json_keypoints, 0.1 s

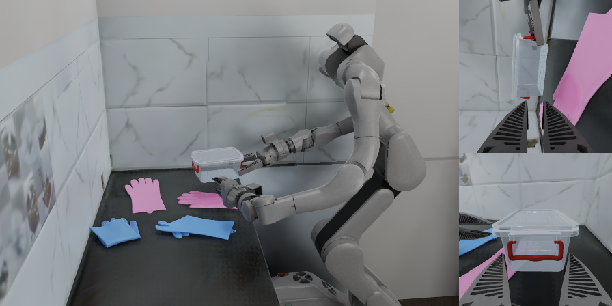R 367 -210 96, 94 22 -26, 23 -97 0, 116. L 464 -18 109, 32 -94 -13, -12 10 -99, 30. Camera 598 1721 872, -10 -93 -34, -99 10 0
{"right": {"points": [254.6, -236.4, 127.7, 351.9, -143.9, 96.2, 382.9, -276.5, 96.8]}, "left": {"points": [424.9, 94.9, 124.9, 460.6, -15.1, 84.5, 466.6, -20.0, 133.4]}}

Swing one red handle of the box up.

{"right": {"points": [234.4, -235.0, 148.6, 331.0, -155.1, 117.3, 359.3, -246.8, 117.7]}, "left": {"points": [435.8, 89.0, 126.5, 470.1, -21.5, 85.7, 473.0, -27.5, 135.7]}}
